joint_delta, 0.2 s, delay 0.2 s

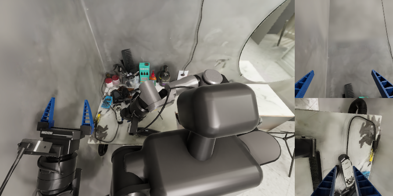R joints -111 -21 71 -99 97 -64 27, 283 232 109, 16 48 -86, 10 86 50, 29. L joints 15 16 94 -147 -43 -46 -60, 185 363 427, 79 -21 57, -26 -97 0, 101. Camera -78 165 722, 63 -10 -77, -17 -99 0

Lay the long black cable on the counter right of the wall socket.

R500520503513509506531501
